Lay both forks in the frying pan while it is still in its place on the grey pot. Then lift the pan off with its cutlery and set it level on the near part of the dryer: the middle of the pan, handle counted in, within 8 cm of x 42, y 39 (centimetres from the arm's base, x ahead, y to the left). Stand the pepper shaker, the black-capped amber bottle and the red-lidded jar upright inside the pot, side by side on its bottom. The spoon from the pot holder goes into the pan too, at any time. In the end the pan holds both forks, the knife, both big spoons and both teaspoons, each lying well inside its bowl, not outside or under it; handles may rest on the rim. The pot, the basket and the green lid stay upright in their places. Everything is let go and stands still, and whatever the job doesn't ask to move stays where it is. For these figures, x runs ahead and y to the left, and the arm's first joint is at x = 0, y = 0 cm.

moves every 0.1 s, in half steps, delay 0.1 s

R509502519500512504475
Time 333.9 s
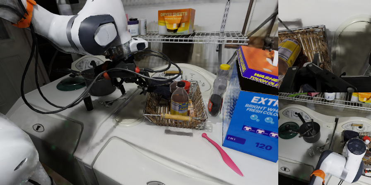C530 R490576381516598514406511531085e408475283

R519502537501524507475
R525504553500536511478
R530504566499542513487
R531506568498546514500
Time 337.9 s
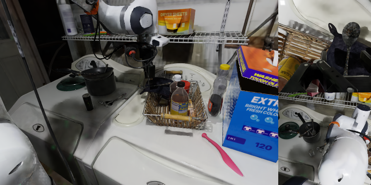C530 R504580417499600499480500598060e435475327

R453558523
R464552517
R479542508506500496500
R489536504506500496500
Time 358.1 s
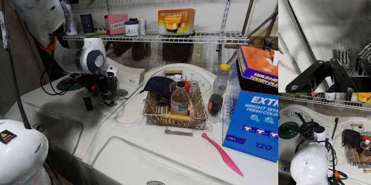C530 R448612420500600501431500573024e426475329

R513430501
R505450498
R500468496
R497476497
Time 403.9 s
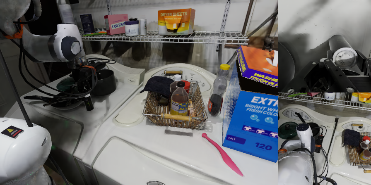C530 R424599417500600500461499408041e418472316

R504502500501500498460
R504502500
hold
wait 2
R501490498
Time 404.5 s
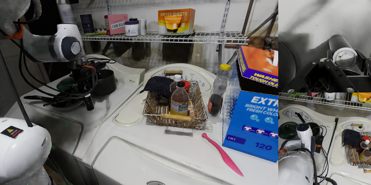C530 R424599418500600500461500408041e418472316

R501476498
R497454501
R492434503
R488424503
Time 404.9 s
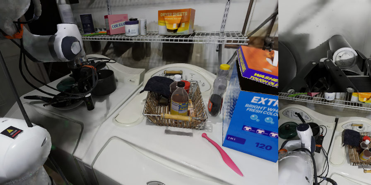C530 R425598418500600501461501408041e418472315

R485420500
R486436496
R488454492
R488468492495502502490
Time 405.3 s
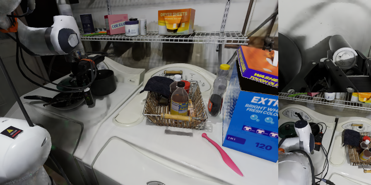C530 R425591419501600502462503408041e417471311

R486474492495502502490
R488476492495502502490
R488476492495502502490
R488478492495502502490
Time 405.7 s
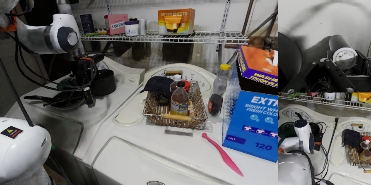C530 R424589419501600502462502408041e417471310

R487484494
R489492495
R490498498
R494502499
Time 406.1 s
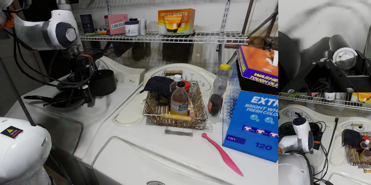C530 R424587418501600500462501408041e416471309

R496504500
hold
hold
hold
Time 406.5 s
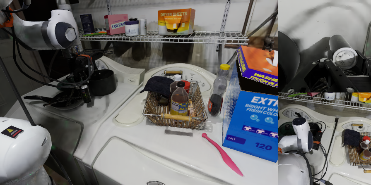C530 R423587418501600500461500408041e416471309

hold
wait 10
R509480519
R516462538
R527432567
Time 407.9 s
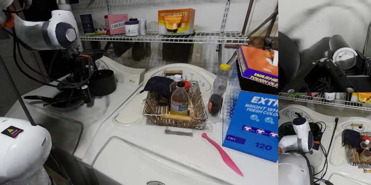C530 R423586419500600500460500408041e417471310

R536412586
R543406596
R547410595495496498490
R548426589494496495490
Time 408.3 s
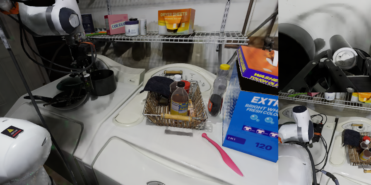C530 R426573430499600502459502409041e418471314

R548438585492496494490
R546454584492496494490
R546462588492496494490
R548476594492496494490
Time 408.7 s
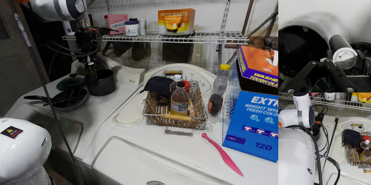C530 R431563442500600501459501409041e421473324

R549484596492498494490
R548502598494498495490
R546514599494498495490
R542536589494500495490
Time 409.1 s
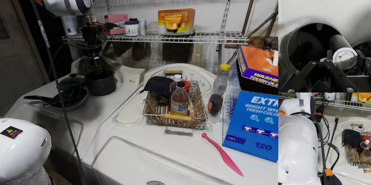C530 R435561455501600500459500409041e424477336

R538552578494500495490
R531572553495500496490
R526582531
R520588518
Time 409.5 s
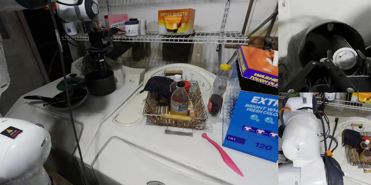C530 R438570464501600497459498409041e427483348

R518588513
R516586507
R515578500
R514568498
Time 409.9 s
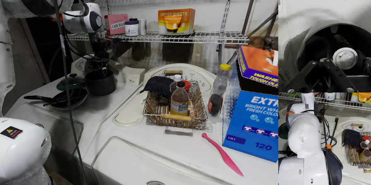C530 R439583466501600496459496409041e428487353

R514542498
R514534498
R514528498
R515528496
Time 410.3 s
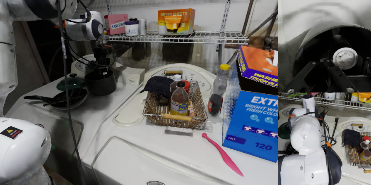C530 R438590466501600496459496409041e428488355

R515526496
R517524497
R516522498
R516518498
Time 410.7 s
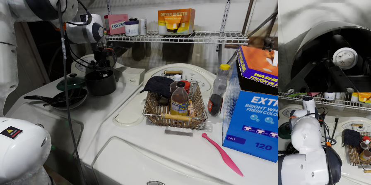C530 R439594466501600496459496409041e428489355

R514520498
R514522498
R514518498
R514514498
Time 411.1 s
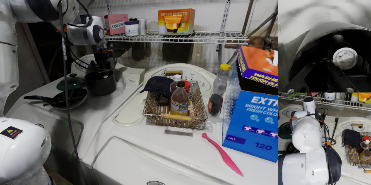C530 R439596466501600496459496409041e429489356

R514508498
R514506498
R512504497
R508500497
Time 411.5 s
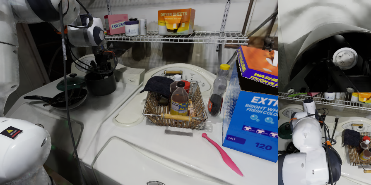C530 R440597466502600496459498409041e429489356

R503498497
R500498496500500500515
R498498495500500500515
R498498495499500502515
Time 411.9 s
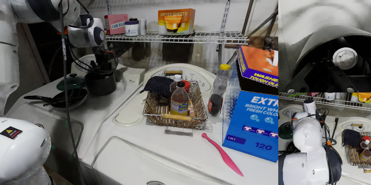C530 R441598466503600497459499409044e429489356

R497498497499500502509
R496496498
R496496498
R496496498
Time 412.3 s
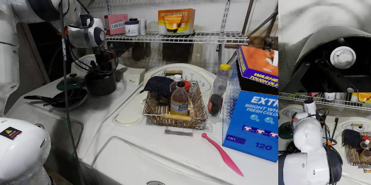C530 R441598466503600497459498409056e429489356

hold
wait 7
R498474499
R498448499
R503418499
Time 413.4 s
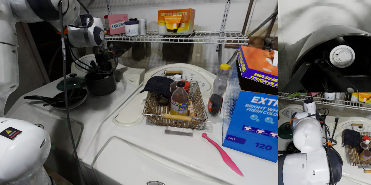C530 R441597466503600497459499409056e429489355

R505398498500502500500
R526402492500510500500
R542414484500516500500
R561434477499522502529
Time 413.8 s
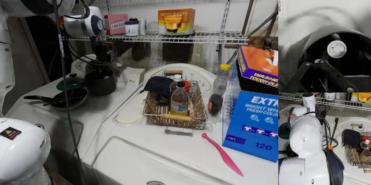C530 R442583465503600498457499410056e428485351

R571450473499526502529
R578466471500530500526
R580476468500532500518
R579484465500534500510
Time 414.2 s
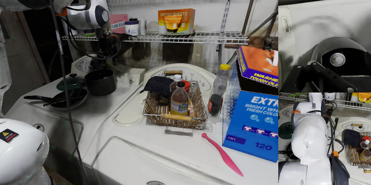C530 R453575460503600498446500416080e430483346

R579490461500534500500
R578494458500536500500
R579496456500538500500
R576498457500540500500
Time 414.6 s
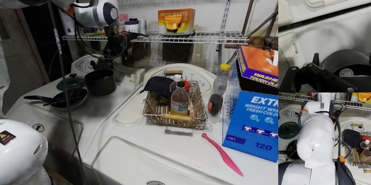C530 R466574455502600498432500427085e432482343

R578498458502540501500
R577498460502540501500
R578500462503540499500
R580500463503540499500
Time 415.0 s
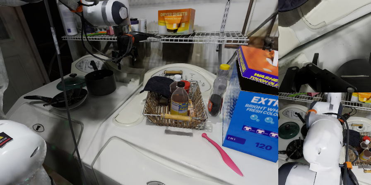C530 R479574448501600497419499442085e434481341

R579502465503542499500
R580502468504542500500
R580502468504542500500
R582502469505540498500
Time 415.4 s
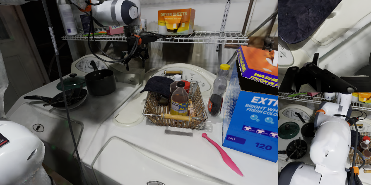C530 R491574441500600497408499460085e436480339

R581502470505540498500
R582502473503540497500
R584504474503540497500
R585504477503538497500
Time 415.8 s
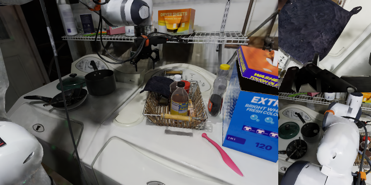C530 R503574434500600497402499479085e439480338

R589506478505538498500
R591506482503536497500
R594506485503536497500
R597508489503534497500
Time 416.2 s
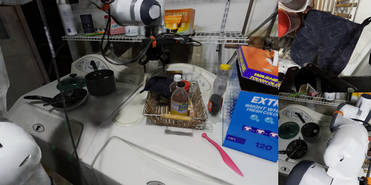C530 R514574427499600498400499498085e441481337

R599508489503532497500
R601510490502530496500
R598510491502526496500
R576508501501520498500
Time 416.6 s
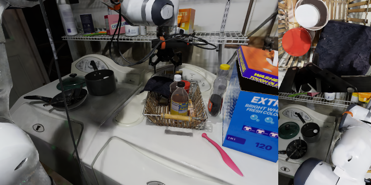C530 R527574421499600499401499515085e445482337

R568508504501514498500
R561506505499510497500
R557506504499508497500
R553504504498508499500
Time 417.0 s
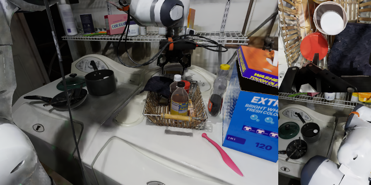C530 R535575418499600500402499522085e448484338

R541504507
R535504509
R531504509
R532504508
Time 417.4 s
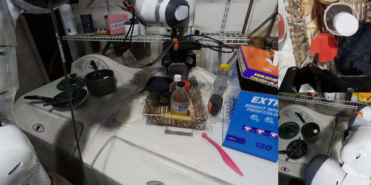C530 R540575417500600501403499525085e450485339

R532504506
R533504504
R533506504
R525506507
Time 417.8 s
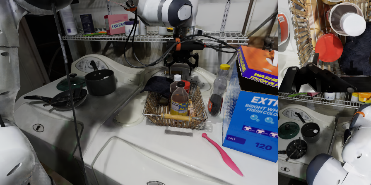C530 R542575416500600501404500526085e451486339

R520506509
R517504512497494501500
R515504511497494501500
R515504511498494499500
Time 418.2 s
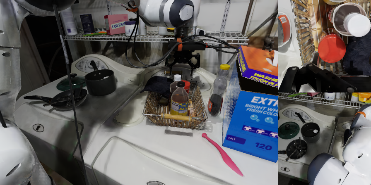C530 R543575415500600501404499527085e452486340

R515504511
R511502509
R506500507
R500498504
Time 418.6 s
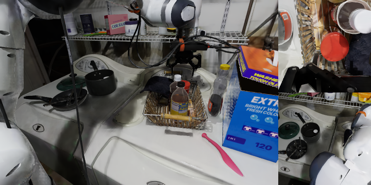C530 R545576416500600500403500525085e453488341

R497496501
R496496500
R496498498
R497498497
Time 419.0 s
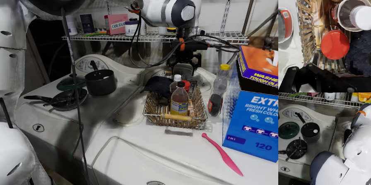C530 R546575417500600500403500524085e453488342

R497498497
R497498497
R497500497
R496500498
R496500498
R502518495
R510538491
R516558489
R520574494
R522572499
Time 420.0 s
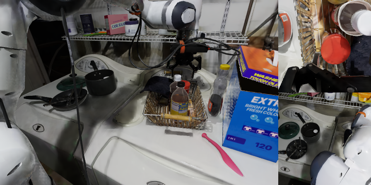C530 R545579416499600499403499525085e454489342

R519562502
R515548505
R513538506
R513526506
